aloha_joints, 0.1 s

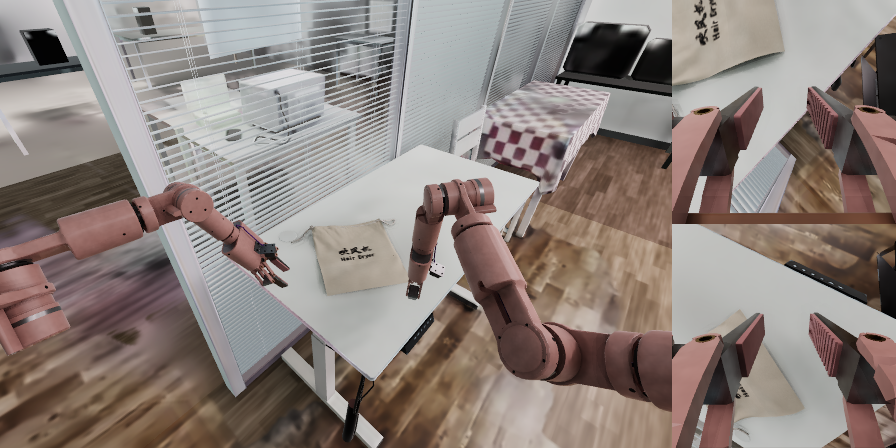R joints -41 113 116 -63 -32 88 113, 596 -195 104, 26 -10 -96, -91 31 -28, 40. L joints -142 -81 138 -58 -60 58 50, 630 138 108, 19 -48 -85, -98 -1 -21, 40. Torso joints 135. Base. Camera 56 -1 716, 79 0 -61, 0 -100 0
[-2.471, -1.405, 2.417, -1.020, -1.055, 1.008, 0.872, 0.49, -0.724, 1.967, 2.023, -1.102, -0.565, 1.530, 1.974, 0.49, 0.135, 0.000, 0.000, 0.000]

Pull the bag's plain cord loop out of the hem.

[-2.471, -1.405, 2.417, -1.020, -1.055, 1.008, 0.872, 0.49, -0.724, 1.968, 2.023, -1.103, -0.565, 1.529, 1.974, 0.49, 0.135, 0.005, -0.009, 0.013]
